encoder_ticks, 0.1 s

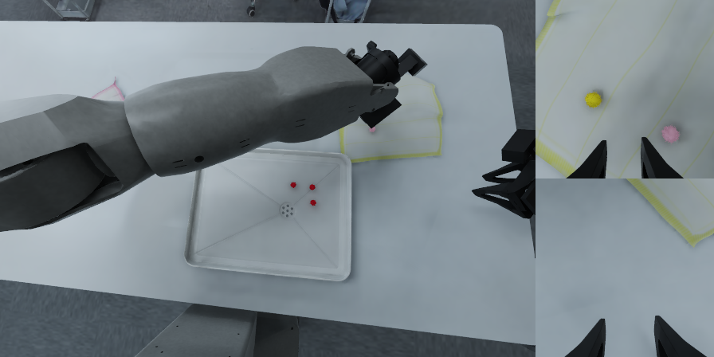R joints -63 -93 95 102 -39 -27 40, 419 -523 118, 18 24 -95, 79 -61 -1, 34. L joints 59 -7 -88 -55 79 48 -21, 604 -331 64, 31 -35 -89, -77 -64 -1, 23. Camera 323 -145 541, 19 8 -98, 8 -99 -7
1331,985,3126,3213,1604,1737,2499,34,2723,1969,1050,1422,2948,2595,1807,23

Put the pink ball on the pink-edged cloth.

1331,985,3126,3213,1604,1737,2499,34,2727,1958,1039,1409,3015,2629,1758,22
